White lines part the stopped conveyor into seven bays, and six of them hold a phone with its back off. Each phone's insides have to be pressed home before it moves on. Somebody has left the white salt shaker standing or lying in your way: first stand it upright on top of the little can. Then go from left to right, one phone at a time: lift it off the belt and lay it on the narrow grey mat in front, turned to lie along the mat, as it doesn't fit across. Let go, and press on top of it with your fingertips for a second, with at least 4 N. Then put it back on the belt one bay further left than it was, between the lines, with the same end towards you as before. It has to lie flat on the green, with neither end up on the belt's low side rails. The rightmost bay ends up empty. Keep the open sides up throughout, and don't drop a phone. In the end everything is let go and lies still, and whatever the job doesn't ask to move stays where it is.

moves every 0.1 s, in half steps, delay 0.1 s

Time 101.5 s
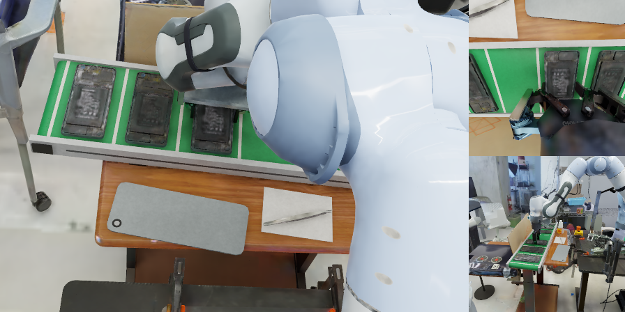C555 R515714415500600501400500503075e536579321

R495500503
hold
hold
hold
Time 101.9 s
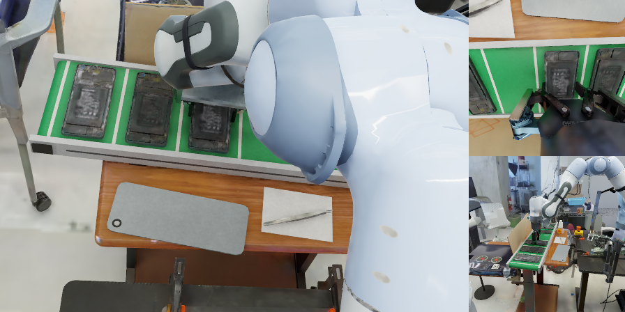C555 R514714416499600501400499504075e535580321

hold
hold
hold
hold
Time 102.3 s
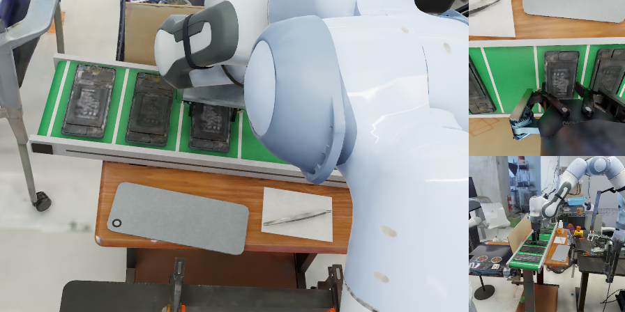C555 R515714416499600501400499503075e535580322

hold
R500500498498500500514
R500500498498500500513
R500500498498500500513
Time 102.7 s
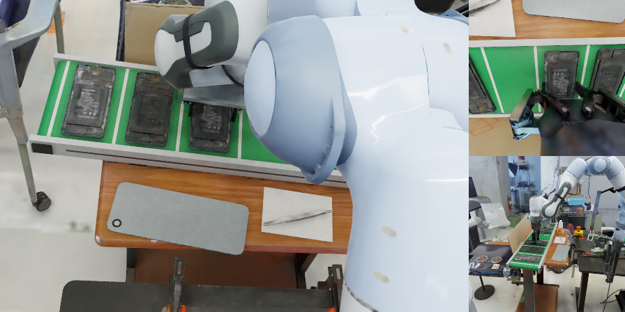C555 R515714416499600501400499503079e535580322

R501500496498500500506
R499486496
R499470496
R513450496
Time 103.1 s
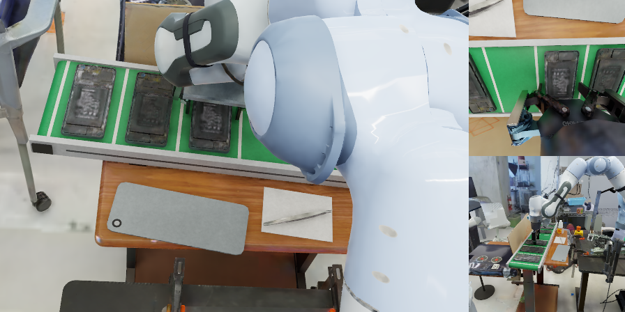C555 R515714416499600500400499503088e535579321

R529434495500498500500
R572442491500496500500
R613458488500494500500
R653478480500492500500
